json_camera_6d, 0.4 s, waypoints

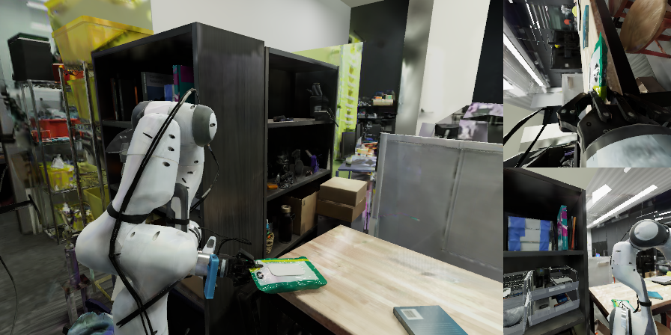R 32 355 924, 99 15 3, -16 96 22, 26. Camera 580, 0 -97 -23
{"arm": {"position": [0.032, 0.355, 0.924], "rotation": [-0.003, 0.226, -0.974, -0.157, 0.962, 0.224], "gripper": 0.026}}

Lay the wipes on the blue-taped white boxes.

{"arm": {"position": [-0.058, 0.259, 0.924], "rotation": [0.012, 0.228, -0.974, -0.087, 0.970, 0.226], "gripper": 0.000}}
